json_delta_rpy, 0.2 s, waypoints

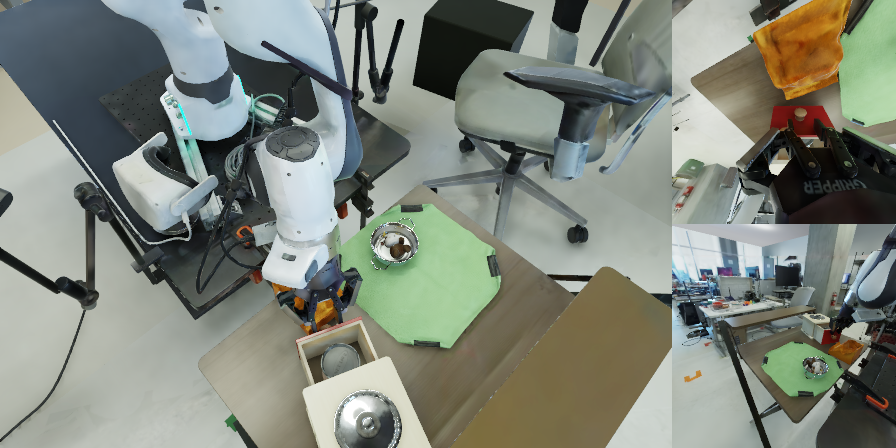R 526 -118 89, 30 -12 -95, 34 94 -1, 42. Camera 760 -299 810, -43 37 -82, 65 76 0

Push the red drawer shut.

{"arm": {"position": {"x": 43.6, "y": -16.2, "z": -17.2}, "rotation": {"roll": -1.7, "pitch": -6.3, "yaw": -0.3}}}
